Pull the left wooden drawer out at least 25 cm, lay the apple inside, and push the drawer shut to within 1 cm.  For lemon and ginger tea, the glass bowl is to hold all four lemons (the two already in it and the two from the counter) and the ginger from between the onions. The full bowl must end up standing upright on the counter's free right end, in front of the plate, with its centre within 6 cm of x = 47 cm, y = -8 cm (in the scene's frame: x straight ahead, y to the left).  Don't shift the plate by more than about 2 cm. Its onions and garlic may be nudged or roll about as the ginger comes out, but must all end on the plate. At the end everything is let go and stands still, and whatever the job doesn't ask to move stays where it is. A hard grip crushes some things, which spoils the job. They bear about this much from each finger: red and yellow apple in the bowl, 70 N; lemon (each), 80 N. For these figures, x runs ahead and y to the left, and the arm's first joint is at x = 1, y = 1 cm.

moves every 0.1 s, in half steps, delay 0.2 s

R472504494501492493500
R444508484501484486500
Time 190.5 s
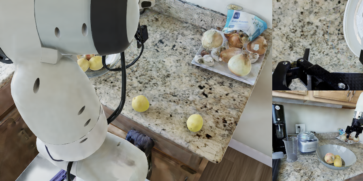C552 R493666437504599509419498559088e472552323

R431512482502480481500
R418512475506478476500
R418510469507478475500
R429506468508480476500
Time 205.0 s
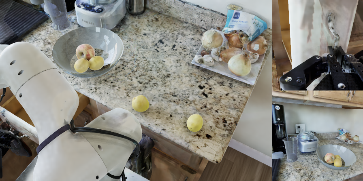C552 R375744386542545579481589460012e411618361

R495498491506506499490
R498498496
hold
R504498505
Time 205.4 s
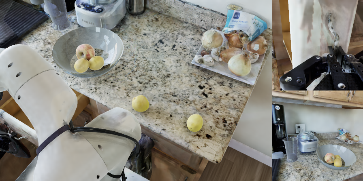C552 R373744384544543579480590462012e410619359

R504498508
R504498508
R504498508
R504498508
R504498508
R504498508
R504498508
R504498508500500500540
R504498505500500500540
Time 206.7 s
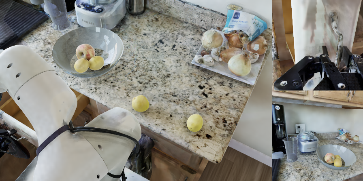C552 R373743385546541579479591464037e409619359

R490410457488510516536
R506384479484514521526
R521370499480514523517
R537372514478514526506
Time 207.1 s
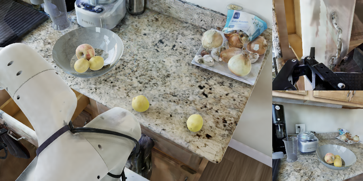C552 R369734378547545576474589463076e411614358

R547380524476514527500
R559392535476512527500
R564400542476512527500
R568412553478510526500
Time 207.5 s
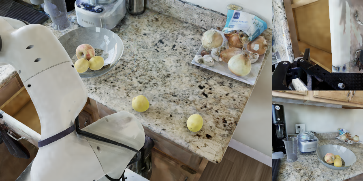C552 R372715382549557566459582460088e423595362

R570418559478508526500
R571424565479508524500
R571426568479508524500
R565432563480506523500
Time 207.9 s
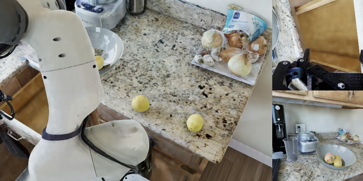C552 R382702392547570555444571458088e442579363

R557438557483504522500
R546448545487502517500
R543454543488502519500
R541458545488502519500
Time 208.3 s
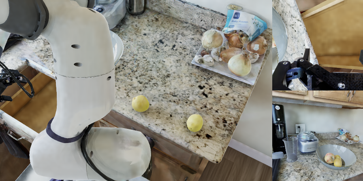C552 R393693404542579544432560457088e458567357

R537462544489502517500
R541462552489502517500
R541464555488502519500
R536468551489502517500
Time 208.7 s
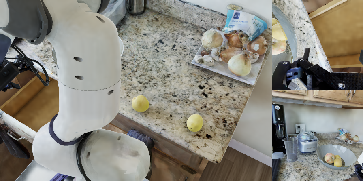C552 R401687412538585536425551459088e465561349

R540470556491502518500
R542472557490502520500
R536476555491502518500
R539478561491502518500
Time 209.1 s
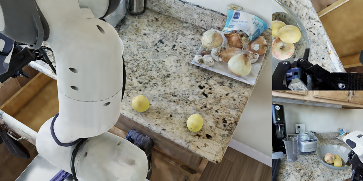C552 R409684421533590528418542461088e468558344

R537480564493502519500
R531480562493502519500
R535480570491502521500
R535482573490504523500
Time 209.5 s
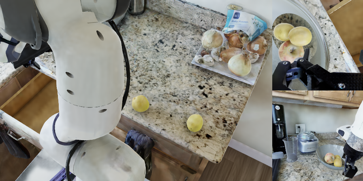C552 R419682429528594521413534464088e472557343

R529486570490502523500
R528490575489502524500
R530492576488504526500
R525492572488504526500
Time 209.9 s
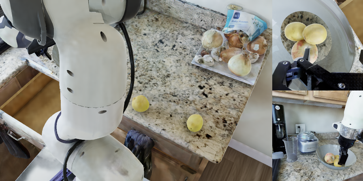C552 R429680438523596515409527468088e476558344

R529492573488504526500
R531492572487504523500
R529492568487504523500
R514494551489500517500
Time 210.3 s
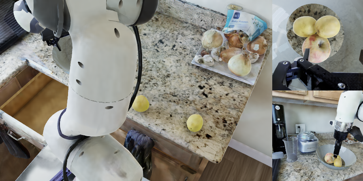C552 R438679448514599509405516474088e483561350

R509494545491500515500
R505496539492498514500
R503494538493498512500
R505494536493498512500
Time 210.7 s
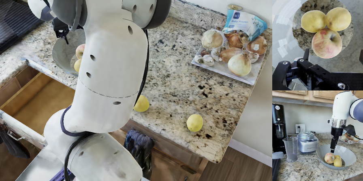C552 R442679454508600505403509477088e489564354

R503494532494498511500
R501496528496496512500
R498496526497496510500
R499496524495496509500
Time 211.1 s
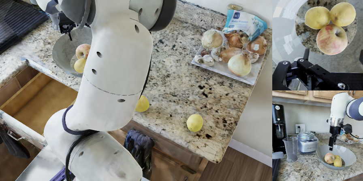C552 R446678458505600502402505479088e491567357

R500496523497496508500
R498496522497496508500
R494498518498494506500
R490498513498494506500
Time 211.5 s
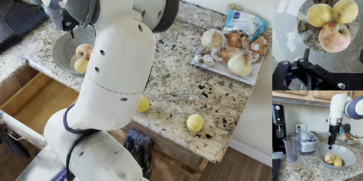C552 R447678460503600501402503480088e493568358

R489498511498494506500
R488498509499494504500
R488496509499494504500
R488498509499494504500
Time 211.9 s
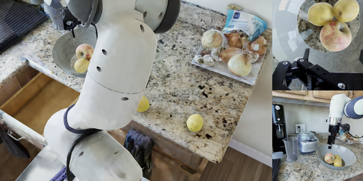C552 R448678461502600500402502481088e494569359

R491498505
R494500505
hold
hold
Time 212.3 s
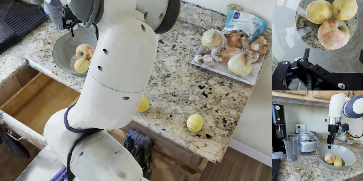C552 R446678462500600500403499478088e494570360

hold
hold
hold
R498520493501494498500
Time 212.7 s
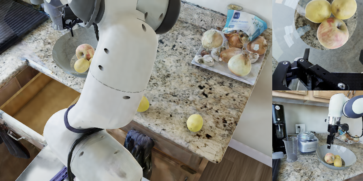C552 R446678462499600500403499478088e494570360

R491542488501488498500
R489562484501484498500
R488576486501480498500
R489582491504484501500
R491584495504490501500
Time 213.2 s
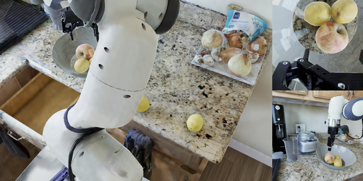C552 R445683460500600497404499472088e494572362

R493580499507494501500
R493570502507498501500
R495558504507500501500
R494538505507502501500
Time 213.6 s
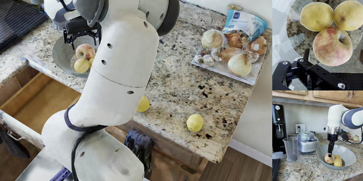C552 R444695459500600497406499467088e495575366

R494530505507502501500
R494526505508502499500
R494526505508504499500
R494526505508504499500
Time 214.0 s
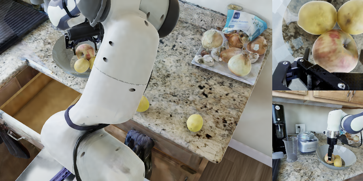C552 R444700459500600496406499466088e495578368

R492526504507504501500
R493526502507504501500
R495524504507504501500
R495518504507504501500
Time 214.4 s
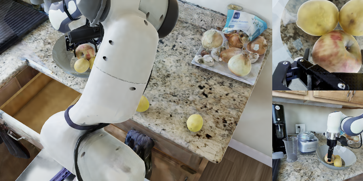C552 R444703459500600497406499466088e495579369

R492512504507504501500
R492508504507504501500
R492506504507504501500
R494506505508504499500
